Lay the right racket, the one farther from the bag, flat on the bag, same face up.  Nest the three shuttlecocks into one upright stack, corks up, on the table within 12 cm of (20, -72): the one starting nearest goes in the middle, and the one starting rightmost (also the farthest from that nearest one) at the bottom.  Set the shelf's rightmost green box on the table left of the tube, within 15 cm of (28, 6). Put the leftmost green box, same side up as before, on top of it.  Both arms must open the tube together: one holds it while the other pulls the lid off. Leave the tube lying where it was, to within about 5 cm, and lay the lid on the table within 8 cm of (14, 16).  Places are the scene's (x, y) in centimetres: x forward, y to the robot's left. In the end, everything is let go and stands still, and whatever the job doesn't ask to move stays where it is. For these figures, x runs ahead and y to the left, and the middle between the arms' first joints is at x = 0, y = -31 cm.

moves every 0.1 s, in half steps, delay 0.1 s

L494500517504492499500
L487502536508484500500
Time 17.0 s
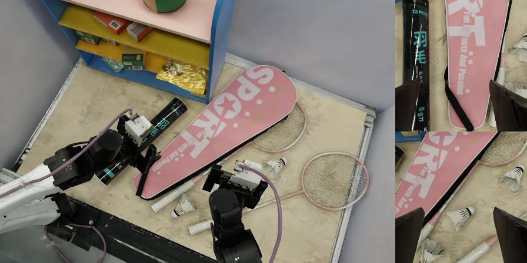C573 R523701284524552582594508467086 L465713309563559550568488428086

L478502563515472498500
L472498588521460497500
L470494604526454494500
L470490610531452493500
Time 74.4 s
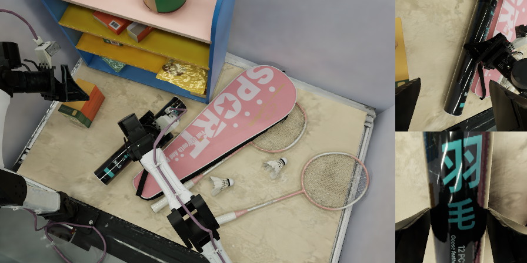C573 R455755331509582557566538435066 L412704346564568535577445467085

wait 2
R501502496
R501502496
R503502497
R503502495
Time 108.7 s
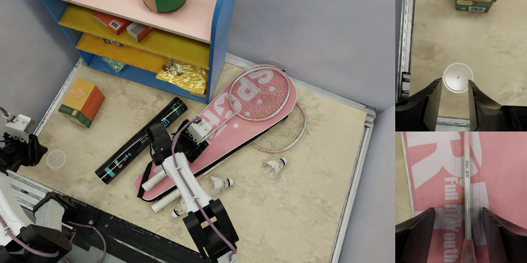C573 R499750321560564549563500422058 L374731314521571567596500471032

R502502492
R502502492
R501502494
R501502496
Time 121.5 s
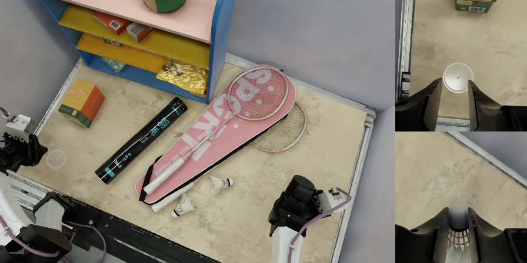C573 R591739260585553504513487402022 L374731314521571567596500471032

R537452476521524431490
R533450475523524432490
R529444474525524434490
R527444474525524434490
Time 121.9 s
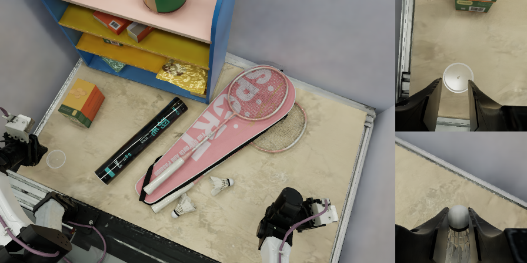C573 R595736254596527501504490401022 L374731314521571567596500471032

R519472472520520451490
R512494468517516463490
R505500470516512475490
R502502482516508484490
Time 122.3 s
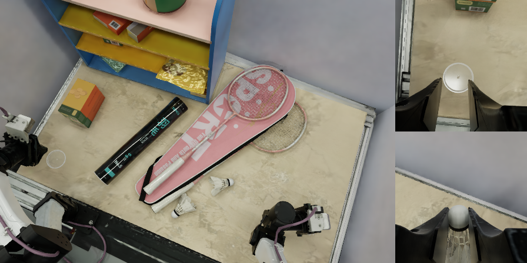C573 R596738250599510497498491400022 L374731314521571567596500471032

R501500496517506488490
R499516498512506493490
R497524495505506495490
R495522495505506497490
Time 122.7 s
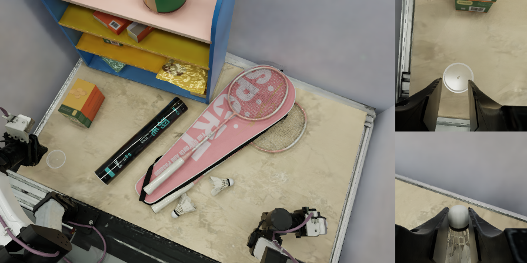C573 R597738250600507496496497400022 L374731314521571567596500471032

R495520495505504497490
R495522497
R493528496
R492528498
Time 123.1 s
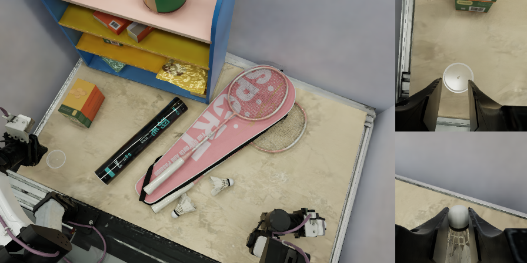C573 R596740250600506495496498400022 L374731314521571567596500471032

R492522498
R494516499
R494512499
R494512499
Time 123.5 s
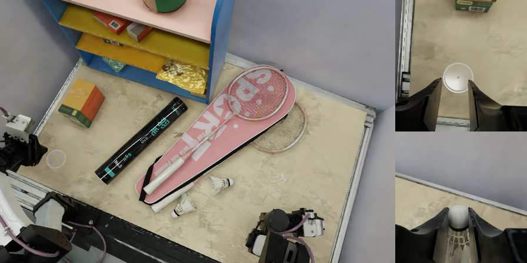C573 R596741250600506495496498400022 L374731314521571567596500471032

R494514499500502498529
R494514499500502500529
R497512497500502500526
R499506498
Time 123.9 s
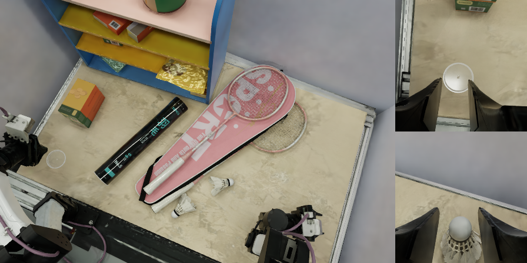C573 R596743250600506495495497400050 L374731314521571567596500471032

hold
hold
hold
hold
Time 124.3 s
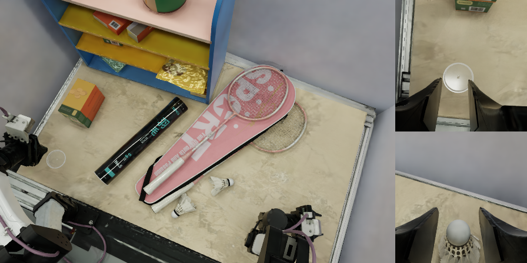C573 R596743249600506494494497400050 L374731314521571567596500471032

hold
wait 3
R495468503
R491440502
R477422511490492500500
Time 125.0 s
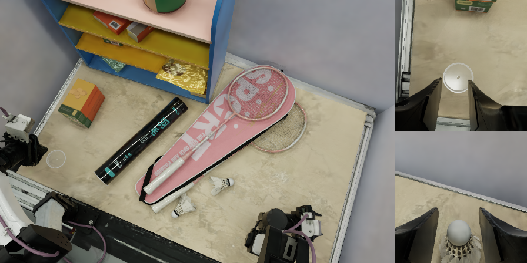C573 R595740250600505495495501400050 L374731314521571567596500471032

R465424516475484502500
R456470526450476504500
R455506530433472506500
R455524532425468504500
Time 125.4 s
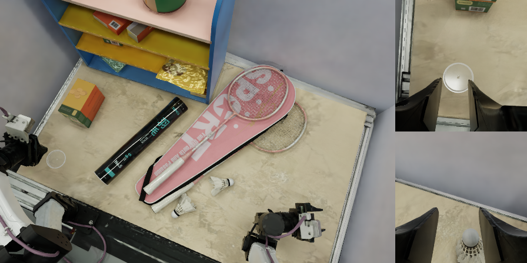C573 R589728254600502505505500400050 L374731314521571567596500471032

R454524534425466502500
R452518533428464499500
R451514533431462497500
R449512531433462496500
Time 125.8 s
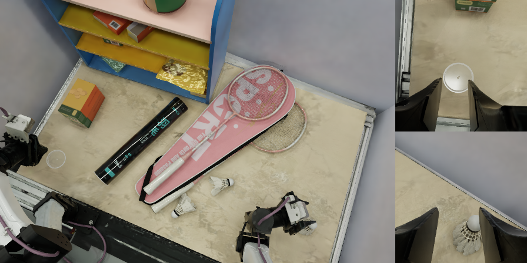C573 R582729260598505520521474406050 L374731314521571567596500471032

R447514530433460496500
R446516528432460493500
R444518527432460491500
R442518525432460491500
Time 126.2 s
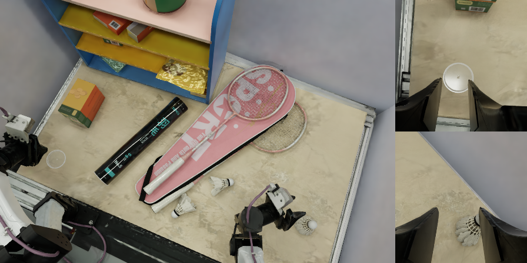C573 R573730266592509537537454419050 L374731314521571567596500471032

R442516525433460489500
R442512525435460488500
R441508529437460488500
R439506528439460487500
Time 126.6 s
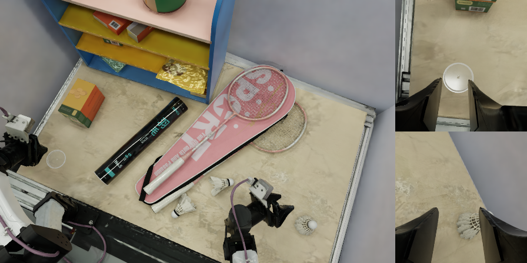C573 R563732269584516552548435442050 L374731314521571567596500471032

R438504526441460487500
R437504519442460485500
R438504517440460485500
R436504515442460484500
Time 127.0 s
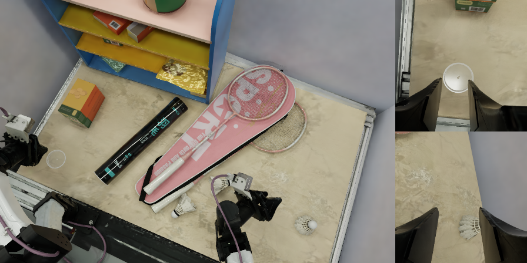C573 R553733273574525563554422467050 L374731314521571567596500471032

R437504511442460484500
R436504507443458482500
R437502505443458482500
R437500503445458482500
